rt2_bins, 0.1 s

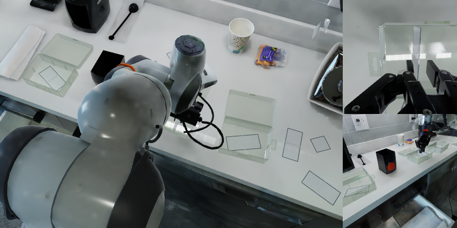R 465 -136 59, 1 4 -100, 31 95 3, 22. Camera -1 -151 962, 45 4 -89, 9 -100 0

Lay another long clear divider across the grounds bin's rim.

0 124 115 133 128 128 136 189
